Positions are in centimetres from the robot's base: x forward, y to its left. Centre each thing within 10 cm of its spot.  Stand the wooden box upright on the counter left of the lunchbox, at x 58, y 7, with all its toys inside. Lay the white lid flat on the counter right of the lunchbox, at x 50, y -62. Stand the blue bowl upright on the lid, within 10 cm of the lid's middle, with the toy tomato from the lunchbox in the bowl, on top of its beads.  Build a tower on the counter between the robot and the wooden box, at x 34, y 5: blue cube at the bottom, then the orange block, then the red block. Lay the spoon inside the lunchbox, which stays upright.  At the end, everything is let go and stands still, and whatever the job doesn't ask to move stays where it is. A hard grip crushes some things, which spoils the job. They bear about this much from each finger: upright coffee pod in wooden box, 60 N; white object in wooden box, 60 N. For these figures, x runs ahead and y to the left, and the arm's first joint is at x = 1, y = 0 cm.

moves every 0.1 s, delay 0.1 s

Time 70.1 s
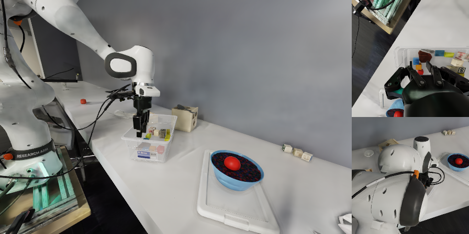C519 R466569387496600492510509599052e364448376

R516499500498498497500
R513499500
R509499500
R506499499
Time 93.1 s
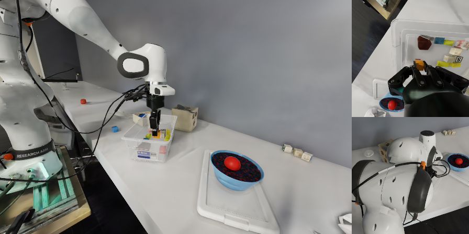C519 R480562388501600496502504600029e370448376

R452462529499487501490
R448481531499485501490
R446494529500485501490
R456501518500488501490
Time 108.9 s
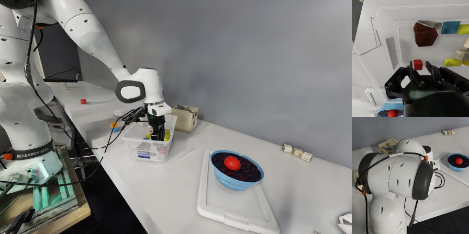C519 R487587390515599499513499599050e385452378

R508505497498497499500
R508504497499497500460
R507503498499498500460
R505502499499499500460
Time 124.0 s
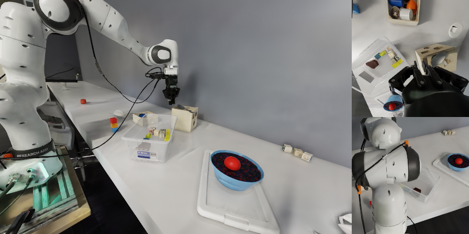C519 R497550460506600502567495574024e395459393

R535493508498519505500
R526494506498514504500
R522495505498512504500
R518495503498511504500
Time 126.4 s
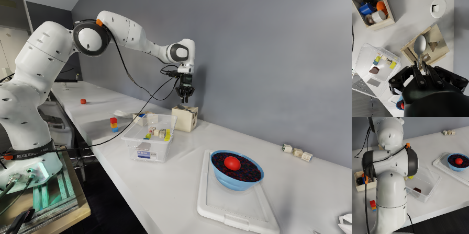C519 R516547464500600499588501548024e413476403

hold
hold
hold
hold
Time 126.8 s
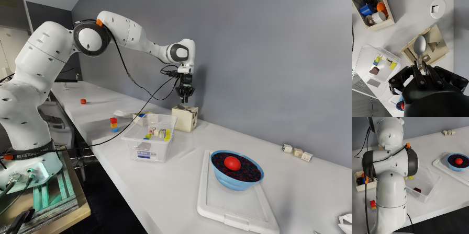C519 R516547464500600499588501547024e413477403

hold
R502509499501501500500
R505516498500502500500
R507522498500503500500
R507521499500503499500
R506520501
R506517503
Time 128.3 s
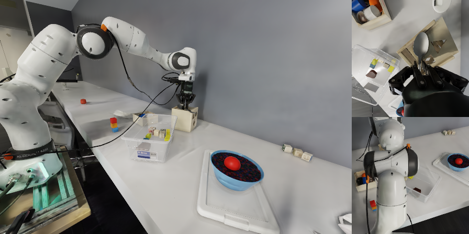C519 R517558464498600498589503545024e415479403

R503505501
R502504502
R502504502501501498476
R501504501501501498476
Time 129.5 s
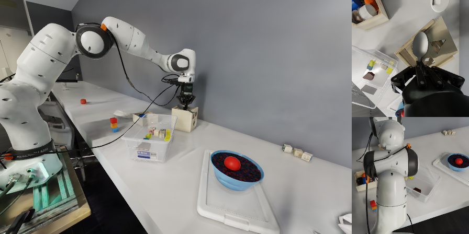C519 R518559464500600500590500544009e415478403

hold
hold
hold
hold
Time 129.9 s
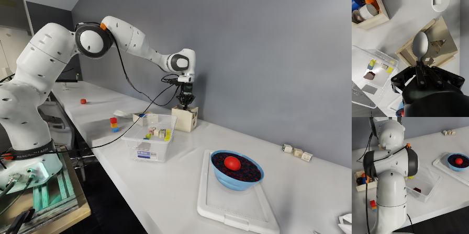C519 R518559464500600499590500544009e414477402

hold
R500484499
R499467497
R491465485501501500491
R483468473502502500491
R475476462502503500491
R477487467
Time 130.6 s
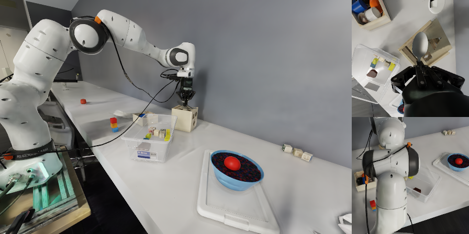C519 R517551460502600501591498542009e411473400

R476494466501501499491
R474498465502500498491
R472500461503500498491
R476499468503500498491
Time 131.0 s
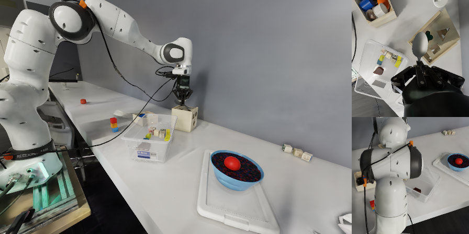C519 R510549449502600502592497538009e402464394

R475497466503500498491
R474496465503500497491
R473496462503500497491
R478496470502500497491
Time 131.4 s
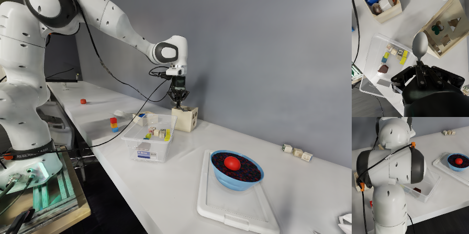C519 R504549439503600504593496535009e394458389

R477495469503500497491
R477495468503500496491
R475496464503500496491
R480495471503499496491
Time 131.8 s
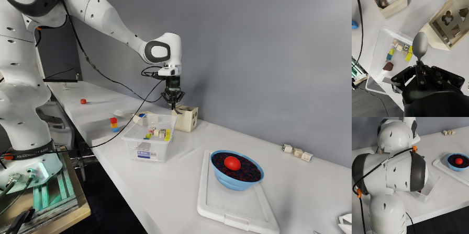C519 R497550429505600506595493532009e385453384

R480494470503499496491
R480494469503500496491
R478495465503500496491
R483494472502499497491
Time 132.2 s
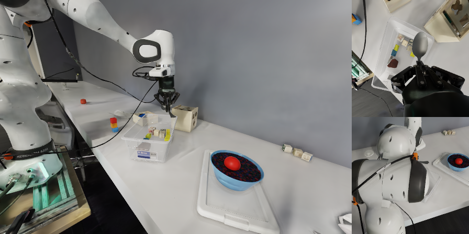C519 R491550418507599508595491529009e376450380

R483501473502499496491
R484508474503499496491
R483515471503499496491
R488511478502499497491
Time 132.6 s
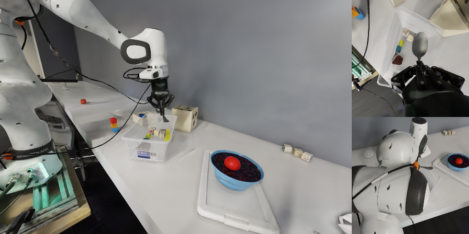C519 R485552409509599510596489526009e368448377

R493518485501498497491
R498525493501498497491
R501534496501497497491
R504528497500497497491
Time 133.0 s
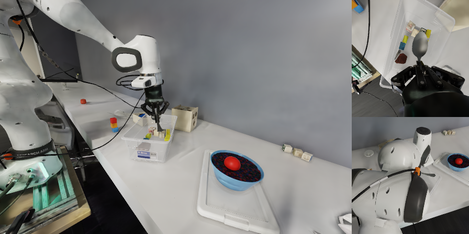C519 R479562403510599512596487523009e366448375

R508532499500497498491
R511535502500497498491
R513539503500496498491
R514534504500496499491
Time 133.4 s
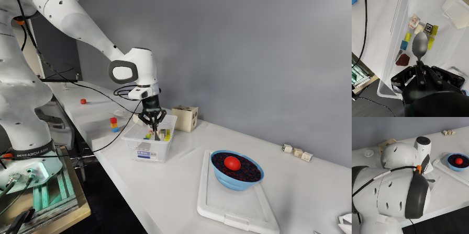C519 R478572401512599512596486523009e370448376

R514531505499496499491
R515526506500496499491
R515522507500496498491
R514519508500496498491
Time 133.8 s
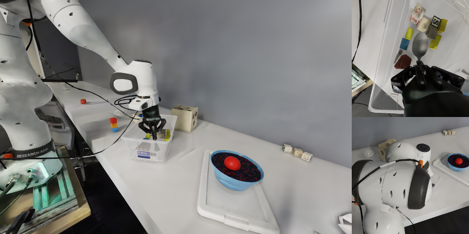C519 R478581400511599512596486523009e375449378

R513516508500496498491
R513513509500496499491
R513511509500496499491
R513510509500496499491
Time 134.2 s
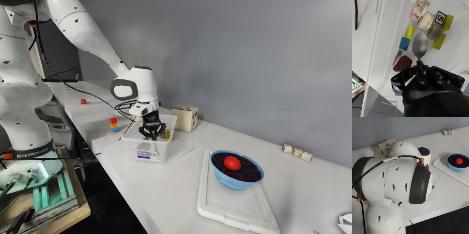C519 R478586400511599512596486523009e379450379

R513509509500495499491
R513510509500495498491
R513507509500496498491
R513505509500496498491
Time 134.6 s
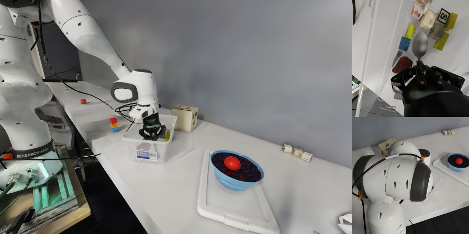C519 R478589400511599512596486523009e381451379

R512502509500496499491
R512500509500496499491
R512500509500496499491
R512499509500496499514
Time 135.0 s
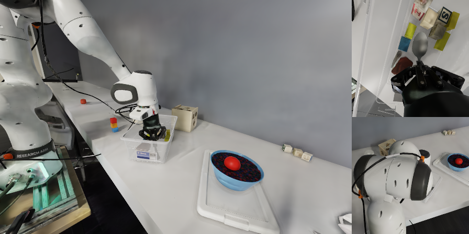C519 R478590400511599512596486523009e382451380

R512499509500496499511
R511500508500497499511
R508500505
R505501502
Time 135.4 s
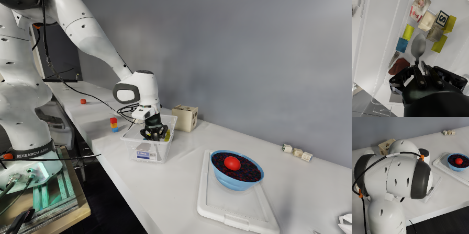C519 R480589402512599512595485526019e383452380

R502501500
hold
R498500499
R498499499
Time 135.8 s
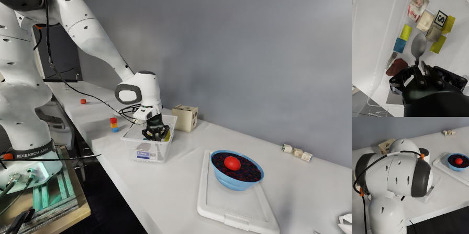C519 R482590403512599512595485527019e385452380

R498499499
R498499499
R498499499
R498499499
R498499499
R498499499
R498499499
R498499499
R498499499
R498499499
R498499499
R498499499
R498499499
R499499499
hold
R500477499
R500455499
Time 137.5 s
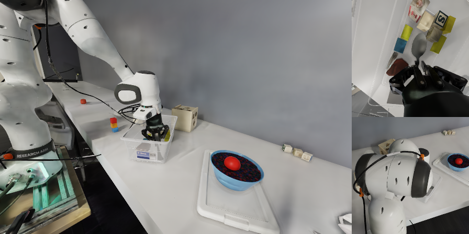C519 R481589403512598512595485527019e383452380

R499435499
R499422499
R499418498
R499419497
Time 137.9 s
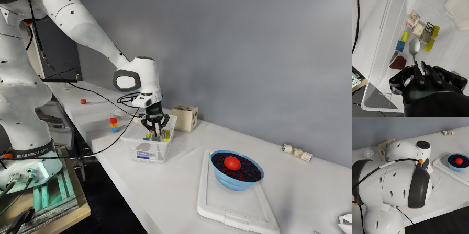C519 R481570404513598514595483527019e372449377

R500422496498502502540
R501424495497502502540
R502448494497502502540
R503471494497502502540
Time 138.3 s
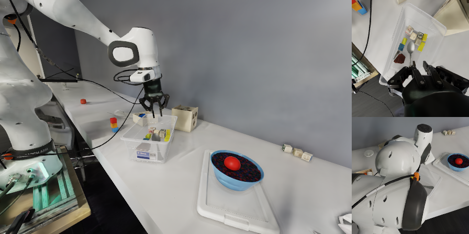C519 R480550404513598515595483527036e361447374

R504491494497502502540
R505501494496502503538
R505503494496502502528
R506503494496502502519
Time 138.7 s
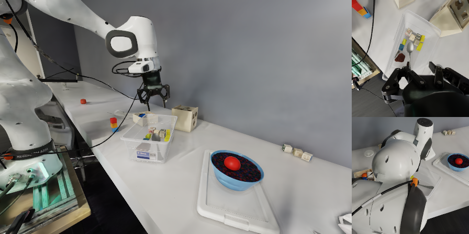C519 R480544403513598514595483527078e358447373

R506502496497501502510
R506501498
R505500499
R504500500
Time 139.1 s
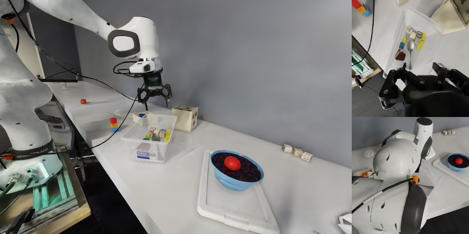C519 R481545402512599512595485527088e359447373

hold
hold
R498499501
R498499501
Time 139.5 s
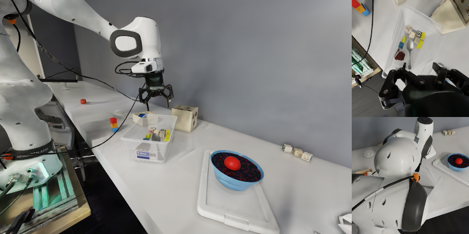C519 R482545402512599512595486527088e360447374

R498499501
R498499501
R498499501
R498499501
R498499500
R498499500
R498499500
R498500500
R498500500
R498501500
R498501499
R498501499
R498501499
R499501500
hold
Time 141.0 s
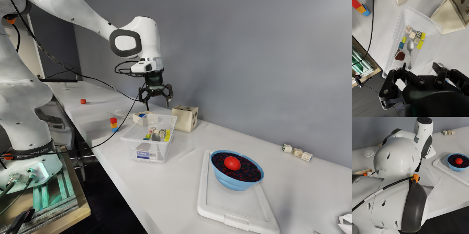C519 R481545402512599512595486527088e360447374

hold
hold
hold
hold
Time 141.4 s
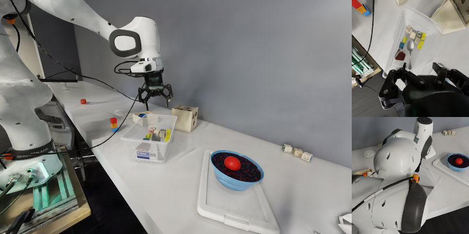C519 R481545402512599512595486527088e360447374

hold
hold
hold
hold
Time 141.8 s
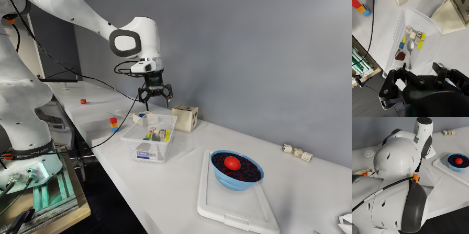C519 R481545402512599512595486527088e360447374

done
